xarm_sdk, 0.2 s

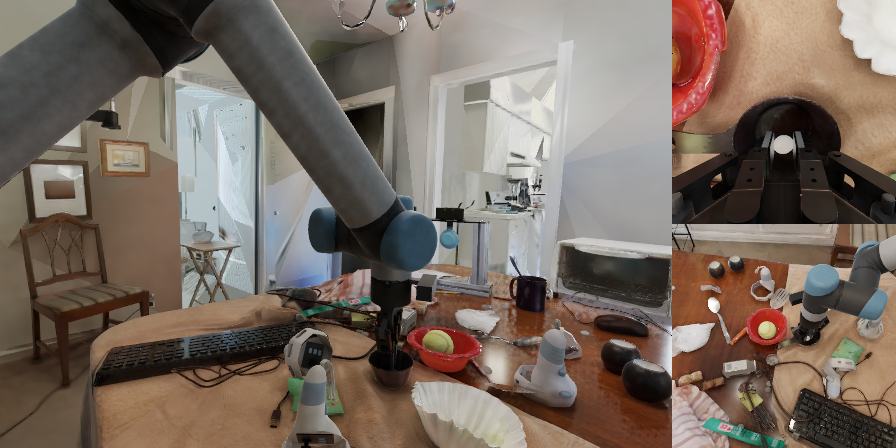R 663 -30 50, 0 0 -100, -90 -44 0, 17. Camera 187 -405 354, 67 74 -9, 74 -67 2
arm.set_servo_cartesian([662.9, -29.7, 49.6, 179.9, -0.3, -63.7])
arm.set_gripper_position(174)

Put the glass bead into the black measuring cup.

arm.set_servo_cartesian([660.7, -28.9, 44.4, 179.7, 0.0, -63.9])
arm.set_gripper_position(0)
